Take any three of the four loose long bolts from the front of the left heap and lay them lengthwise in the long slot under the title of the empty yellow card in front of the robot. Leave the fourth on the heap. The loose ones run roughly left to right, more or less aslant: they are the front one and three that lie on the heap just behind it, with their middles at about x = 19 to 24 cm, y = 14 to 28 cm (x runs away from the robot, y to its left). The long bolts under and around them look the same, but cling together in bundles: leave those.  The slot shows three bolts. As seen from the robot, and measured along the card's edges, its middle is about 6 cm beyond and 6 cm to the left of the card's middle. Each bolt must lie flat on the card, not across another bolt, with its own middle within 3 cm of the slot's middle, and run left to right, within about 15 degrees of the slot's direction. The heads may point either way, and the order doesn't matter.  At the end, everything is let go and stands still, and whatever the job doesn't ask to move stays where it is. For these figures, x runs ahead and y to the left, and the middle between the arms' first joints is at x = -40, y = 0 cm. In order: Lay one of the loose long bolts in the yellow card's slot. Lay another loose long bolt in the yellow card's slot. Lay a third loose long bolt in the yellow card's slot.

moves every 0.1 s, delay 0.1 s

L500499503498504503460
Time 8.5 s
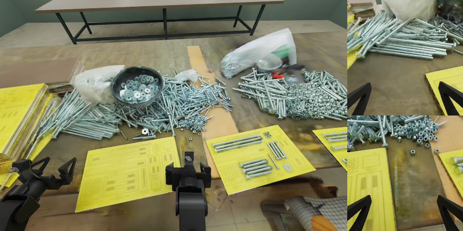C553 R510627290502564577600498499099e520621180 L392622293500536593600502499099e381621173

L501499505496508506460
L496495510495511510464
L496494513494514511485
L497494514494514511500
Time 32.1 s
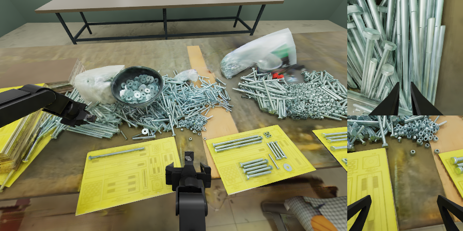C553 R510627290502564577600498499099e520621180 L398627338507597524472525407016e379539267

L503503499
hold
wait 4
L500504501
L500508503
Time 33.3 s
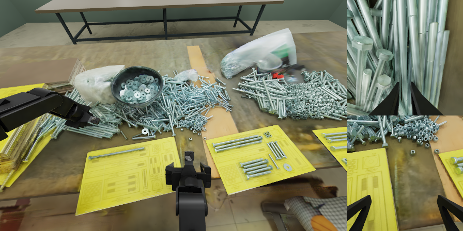C553 R510627290502564577600498499099e520621180 L399631339507597523472524407016e384542268

L501507501
L501507502
L499505501
L499502501
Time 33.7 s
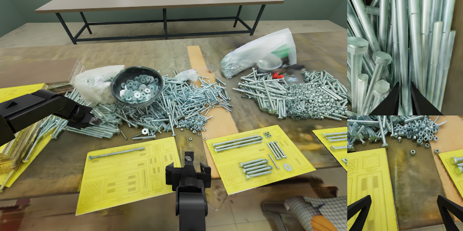C553 R510627290502564577600498499099e520621180 L400634339507597523471524407016e387544268

hold
hold
hold
hold
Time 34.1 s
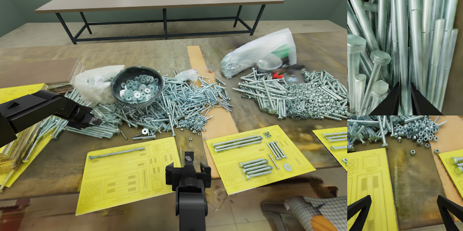C553 R510627290502564577600498499099e520621180 L399634339506597523472524407016e388544268

L500499500500500500484
L500500500500500500484
L501500499500500499492
L500500500500500500492
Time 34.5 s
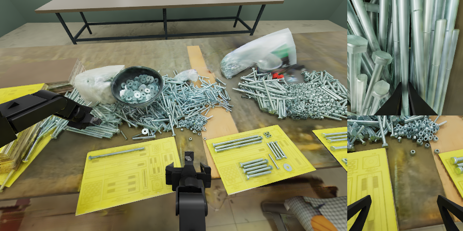C553 R510627290502564577600498499099e520621180 L399634340507597524472525407009e388544268

L500500499500500499492
L504497498
L511495495
L520491491
L524487490
L530479485499499499492
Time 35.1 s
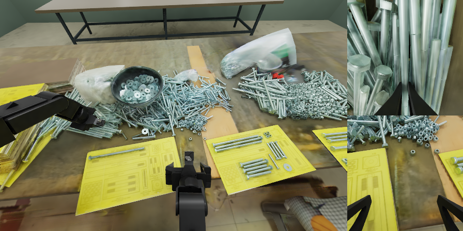C553 R510627290502564577600498499099e520621180 L404633337505597524472524407009e385544268

L534472482499495499492
L533474478500494497492
L527480476501491497492
L518488473500491498492
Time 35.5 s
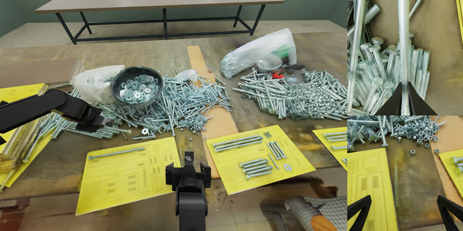C553 R510627290502564577600498499099e520621180 L416626331502597523479523405009e379543266

L516499466498491499492
L518499465499490499492e478525488
L519497464500491498492e480526487
L514498474499494496492
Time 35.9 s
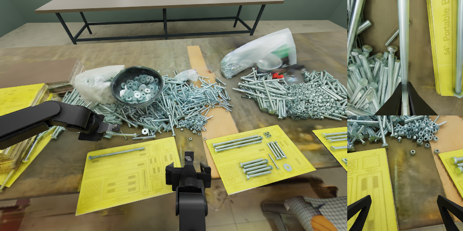C553 R510627290502564577600498499099e520621180 L423624318496597523498523403009e370550263

L511497475499494499492
L511494474500489500492
L517495467500490498492
L513499474499495498492
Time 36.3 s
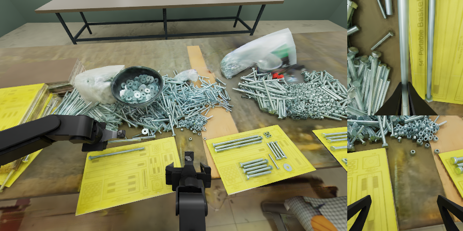C553 R510627290502564577600498499099e520621180 L428624310493597522509523403009e367556260

L508503480499497498492e497498500
L505504485500493499492e499494502
L501503486501496502492
L501504493
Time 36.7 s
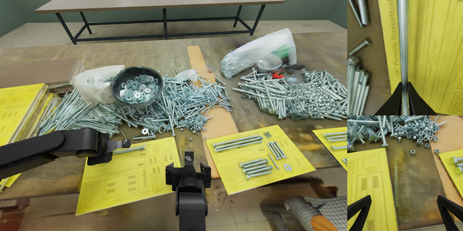C553 R510627290502564577600498499099e520621180 L434628299493598520519521404009e368559259

L499507498
L497510500e503492504
L497510500e504490505
L494506502
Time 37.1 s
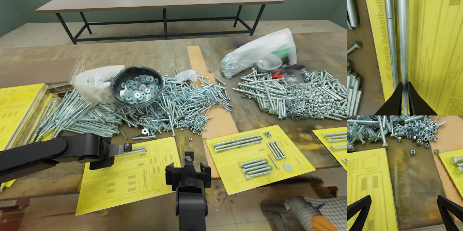C553 R510627290502564577600498499099e520621180 L434632296493598519520520404009e368560259

L497495510
L499496509
L499498508
L499500507e505490505
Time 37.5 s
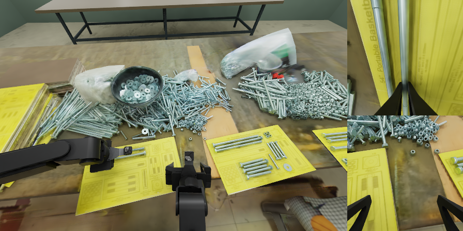C553 R510627290502564577600498499099e520621180 L433634296492598518520519404009e369559260

L501499505e505488506
L500497504
L501497504
L500497504
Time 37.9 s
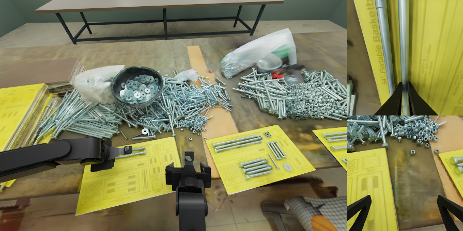C553 R510627290502564577600498499099e520621180 L433635297493598520520521404009e370557261

L500497504
L500497504
L500497503
L500497502
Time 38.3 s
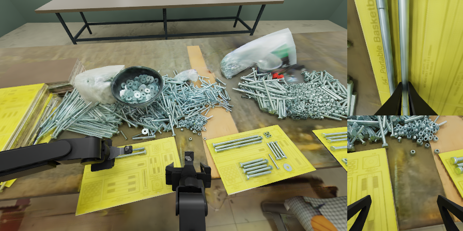C553 R510627290502564577600498499099e520621180 L433635297492598520520521404009e370556261

L500497502
L501497502
L501498501
hold
hold
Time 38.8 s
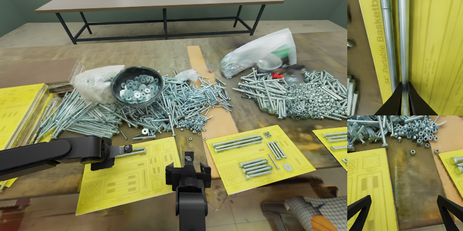C553 R510627290502564577600498499099e520621180 L433634298492598520520521404009e370556261

hold
L501500500500500500514
L501500500500500500508
L501500499500500500506
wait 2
